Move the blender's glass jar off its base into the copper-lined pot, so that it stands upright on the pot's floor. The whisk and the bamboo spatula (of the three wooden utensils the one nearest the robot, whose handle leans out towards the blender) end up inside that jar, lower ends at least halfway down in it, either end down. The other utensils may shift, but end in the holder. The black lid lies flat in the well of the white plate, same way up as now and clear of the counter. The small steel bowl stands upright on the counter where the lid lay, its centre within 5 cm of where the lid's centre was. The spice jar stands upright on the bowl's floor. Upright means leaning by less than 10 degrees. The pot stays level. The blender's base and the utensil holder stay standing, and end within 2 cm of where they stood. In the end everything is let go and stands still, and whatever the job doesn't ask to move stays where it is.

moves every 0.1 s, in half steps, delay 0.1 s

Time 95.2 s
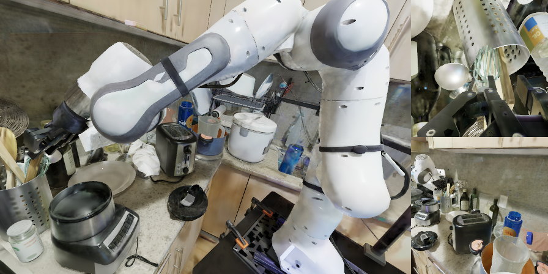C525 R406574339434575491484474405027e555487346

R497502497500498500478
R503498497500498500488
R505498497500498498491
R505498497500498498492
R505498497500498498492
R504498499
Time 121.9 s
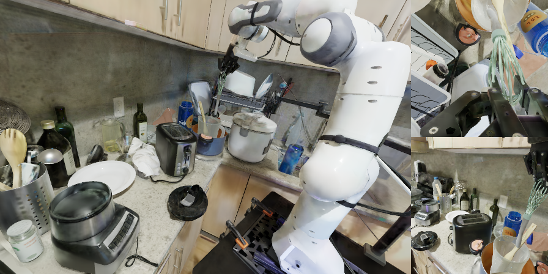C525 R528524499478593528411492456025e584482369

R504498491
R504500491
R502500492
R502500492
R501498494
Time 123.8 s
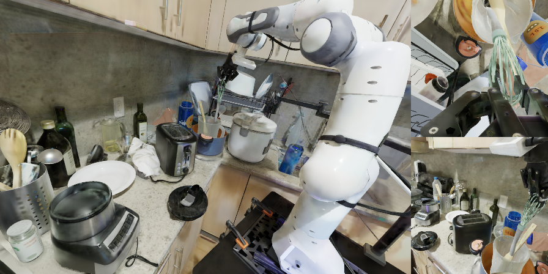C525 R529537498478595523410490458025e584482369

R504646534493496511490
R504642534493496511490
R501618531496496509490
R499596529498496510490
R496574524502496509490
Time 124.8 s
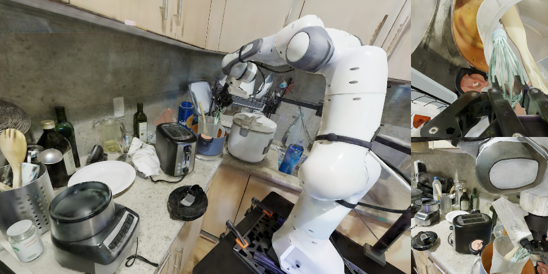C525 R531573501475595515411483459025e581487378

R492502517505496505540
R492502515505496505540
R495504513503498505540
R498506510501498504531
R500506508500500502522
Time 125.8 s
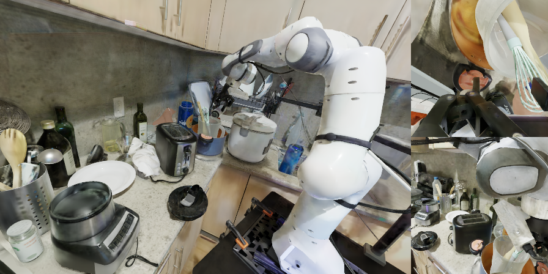C525 R531574503472594517412481457065e581487379

R500496502
hold
hold
hold
hold
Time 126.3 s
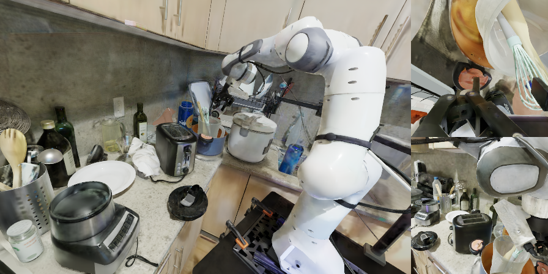C525 R530573503472594517412481457065e581487379

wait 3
R507476498
R512450493
R520406478
R526372459499496498500
R519384420501474494500
R512412390505454489500
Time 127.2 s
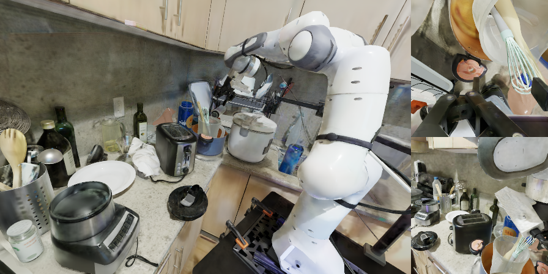C525 R531561502470594516413480455065e583486376

R500458362508438485500
R492492344508430483500
R487512332508426483500
R488516326509424481500
R491516323511422482500
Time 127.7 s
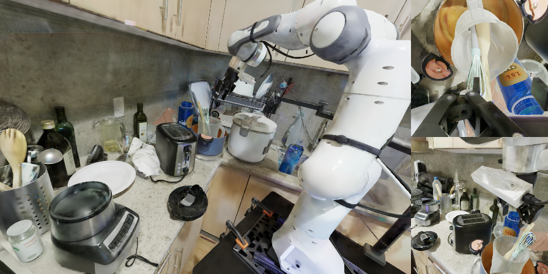C525 R528552484470595509433486427065e587480364

R492516319510422484500
R495520318512422484500
R496526318512424484500
R498534319512424484500
R498540321512424484500
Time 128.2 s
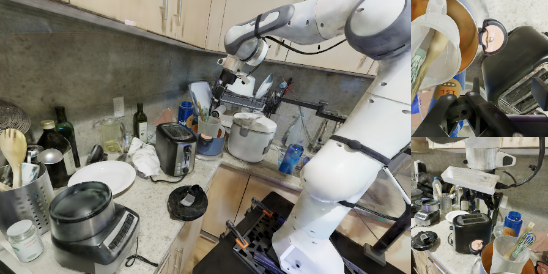C525 R520555456475597500475494403065e592475349

R499546323512422484500
R499552325514422485500
R501560325514424485500
R500564327514426485500
R499568331515426487500
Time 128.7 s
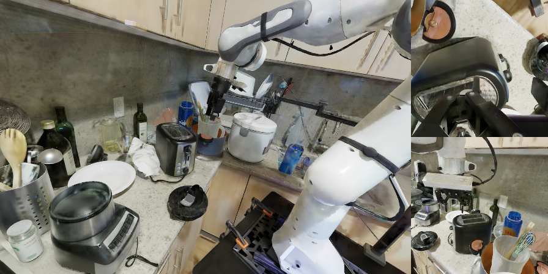C525 R514563421486599494529498404065e599474335

R497570335517426490500
R496572339516428492495
R497574341516428492495
R499582352516428492500
R498590362516428492500
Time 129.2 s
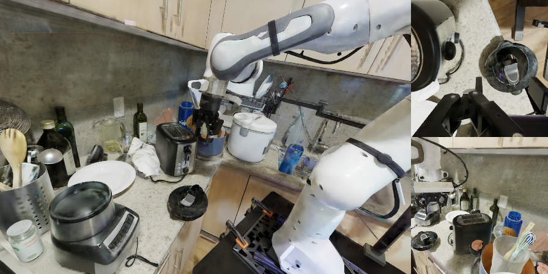C525 R508576389496600493569498428059e605475327

R505614401515448495500
R509634436513466497500
R516628475511482498500
R517612496507490498500
R513574505504494499500
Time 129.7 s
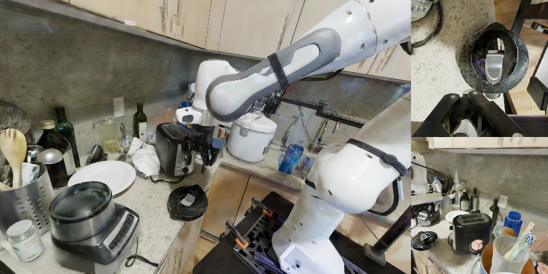C525 R506595371500600498586499448059e603475328

R509542506504494501500
R509520506506494501500
R511508507506496501500
R511506507506496501500
R511506507506496501500
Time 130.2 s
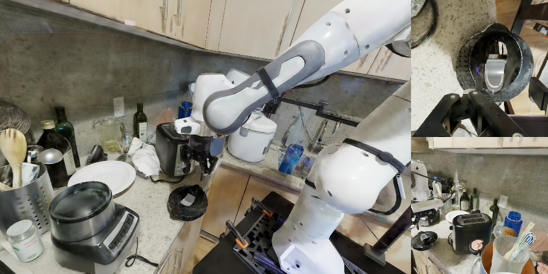C525 R506602371500600497586498450059e599474331

R511506505506498501500
R512504503
R508500500
R506496499
R502494499
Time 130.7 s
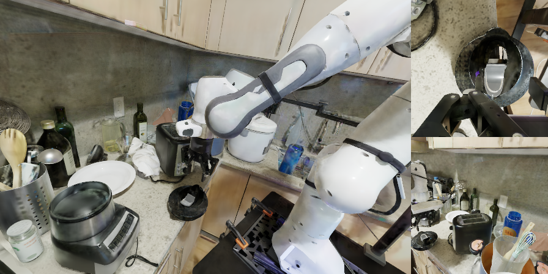C525 R507603372500600500587500451059e599474331

R500494498
hold
hold
hold
hold
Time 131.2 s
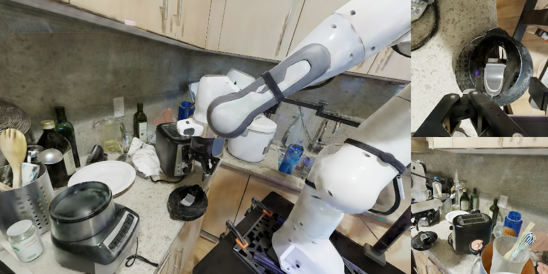C525 R507602372499600500587501451059e600474330

hold
R500522502501504496500
R500544502505506495500
R499572506508508494500
R495594505510510492500
R493596504506508493500
R492590506503506495500
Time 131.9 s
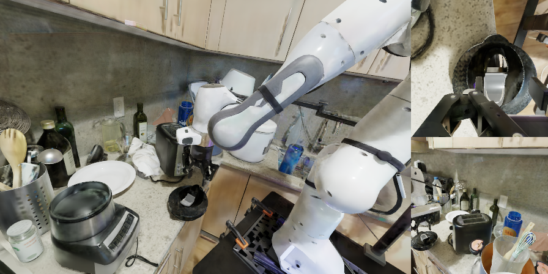C525 R509610372502600506585501448059e596474333

R490580508
R490570508
R491550504
R491532502
R489518502
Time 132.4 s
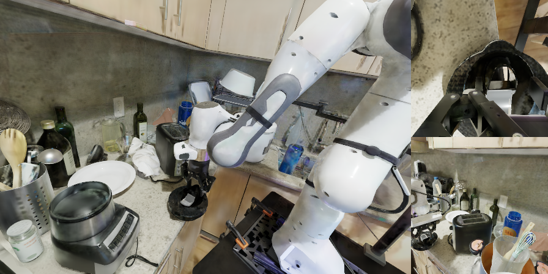C525 R509622373504600507584500446059e585475340

R489510502
R489506502
R489506502
R491504502498500501460
R493504502498500500460
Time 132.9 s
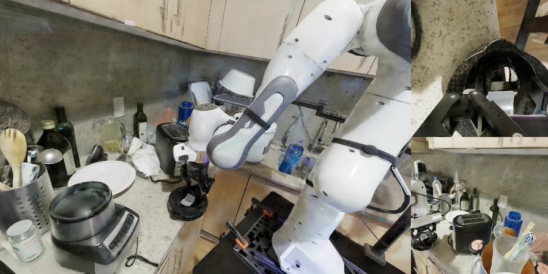C525 R508623373504600507584500446058e584475341

R496502501498500500460
R498502500498498500460
R500500500500498500462
R502500499500498500462
R502500499500498500462
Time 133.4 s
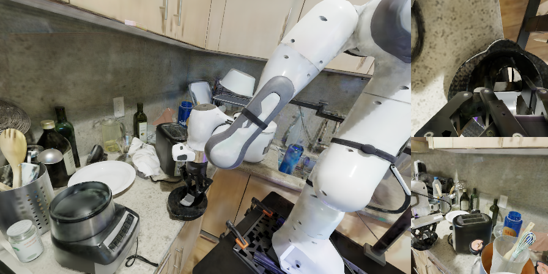C525 R507624374504600506584500446039e582476342

hold
hold
hold
hold
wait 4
R502474499
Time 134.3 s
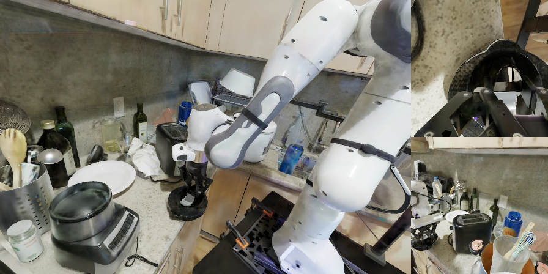C525 R507624374504600506584500446039e583476341

R502446499
R492398500
R479354503500504500490
R433362506501526502490
R397386508501548502490
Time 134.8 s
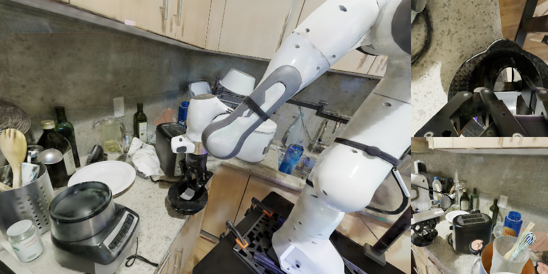C525 R505614374505600506584499446039e587475338

R362432510500566502490
R339470511496576499490
R323496519495580497490
R313510527495582495490
R305514531495582495490
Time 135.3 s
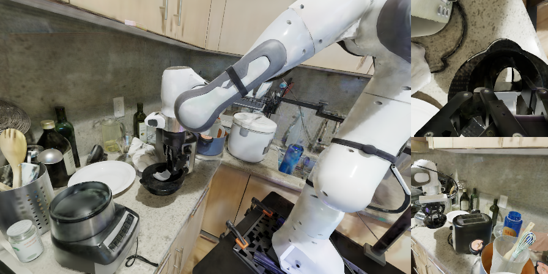C525 R482601375503600506558503419039e580477342

R303512531495582495490
R302516526497580495490
R304520527497576495490
R314540529499554494490
R324560530501534494490
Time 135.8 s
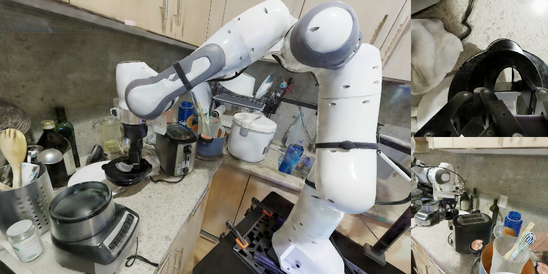C525 R449604379504600500516499401039e555490358

R356562527501520494490
R381556523503514495490
R424532519503510495490
R453508515505508495490
R474492512505508495490
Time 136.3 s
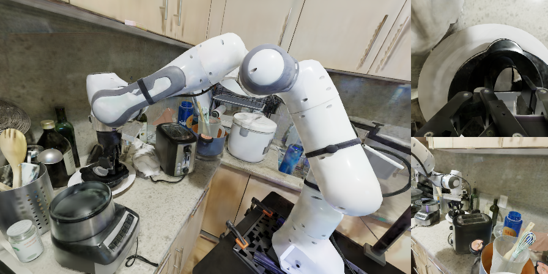C525 R428615382505600498508497400039e537508364

R485484511507508496490
R490482508507508496490
R494486507507506496490
R495490503505504497490
R496496501
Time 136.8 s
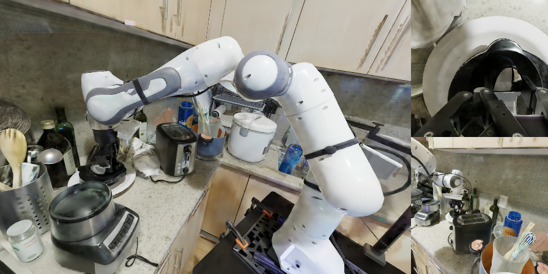C525 R426614383507600499505499400039e535511363

hold
R501502504
R501502502
hold
hold
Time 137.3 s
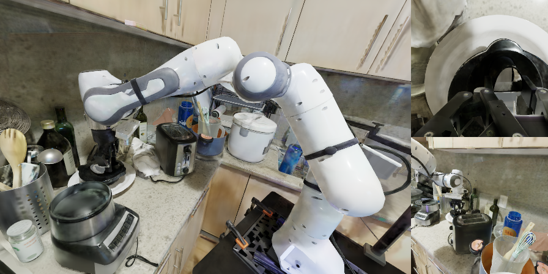C525 R425614383507600500504500400039e534512363

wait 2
R500518502
R501538506
R499554506
R496564507
R495548505
R493528504
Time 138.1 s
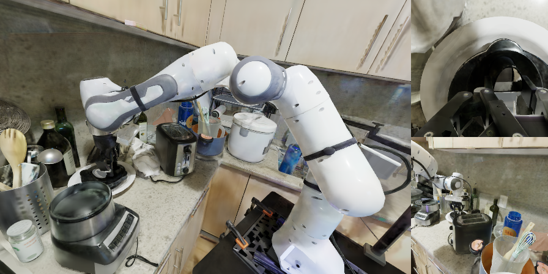C525 R426620384509600500504500400039e533514363

R491510502
R493502502
R493502502
R493502502
R496502501501500504520
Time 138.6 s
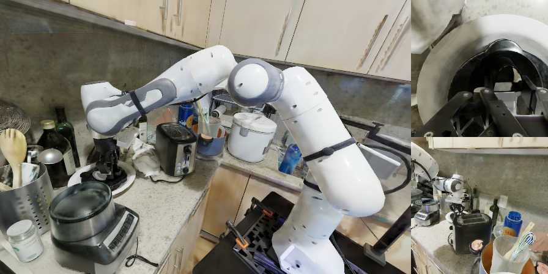C525 R426622384509600500504500400039e532516364

R498504501501500502520
R502504500500500500520
R504504499500500500513
R504504499500500500505
R504504499
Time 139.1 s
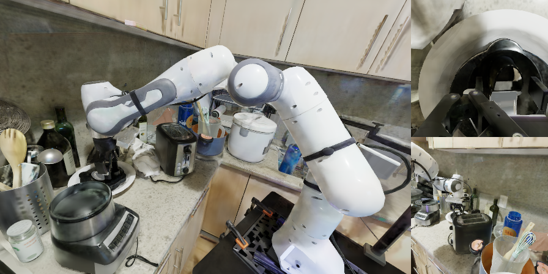C525 R424622384507600500504500400059e532516364

R506504499
R504502499
hold
hold
R502496500
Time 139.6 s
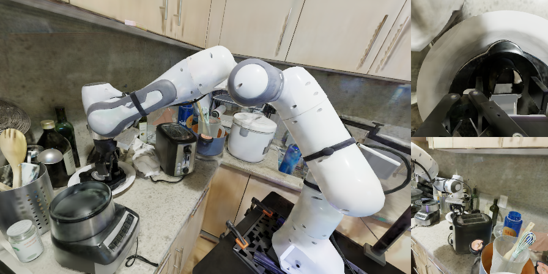C525 R425623384507600500504500400059e532516364

R502496500
R502496500
R502496500
R502496500
R502496500
R502496499
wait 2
R507472498
R509444496
R521396482498502500500
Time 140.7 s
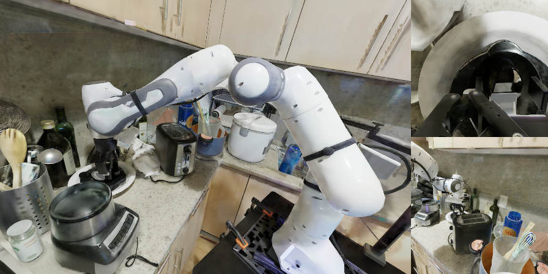C525 R425621384506600501504501400059e533514363

R535358465
R559350428488506499500
R577356395482510500500
R591374372477512501500
R599390361475514500500
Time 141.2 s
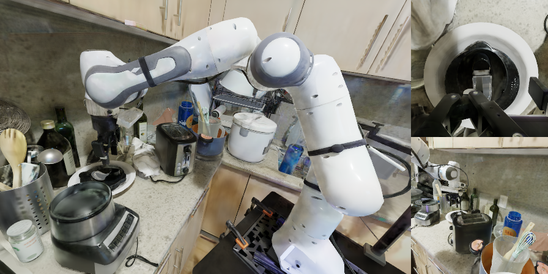C525 R429597376504600497502497400059e542501359

R598408351475514500500
R591420343473516502500
R578442331470518503490
R562456326466522506490
R545476322465522508484
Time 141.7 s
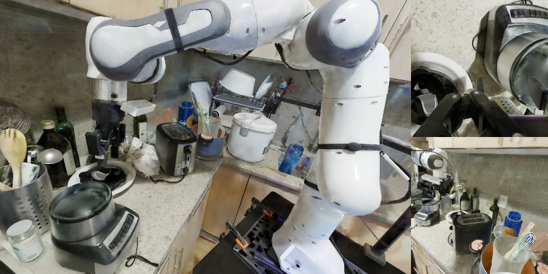C525 R443581346501598480493480402052e559485350

R533488321465524510493
R525494319465524510487
R522496316465524510493
R516512321465524510485
R510526323467522509490
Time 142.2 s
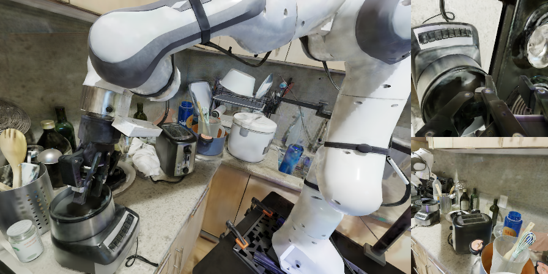C525 R450580311492591459481458411035e567480342

R498568354476516507493
R488600380485510503500
R478602412489506502500
R469594431490504500500
R466558455490502500500
